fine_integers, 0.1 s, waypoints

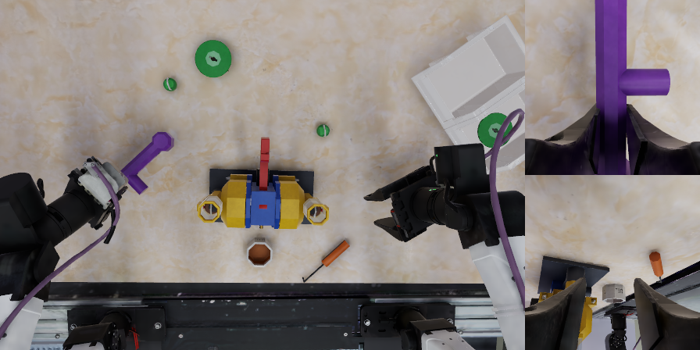R 257 -214 77, -10 21 -97, -92 -39 1, 49. L 304 274 68, 44 -50 -75, -73 -68 3, 24. Camera 401 23 783, -11 -3 -99, 0 -100 3
25670,-21425,7739,-25060,16569,3112,4856,30387,27448,6846,24659,-10506,9157,2409

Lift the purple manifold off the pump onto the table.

19127,-18215,8380,-27085,13905,2721,4842,30780,27367,5389,24442,-10474,9678,0
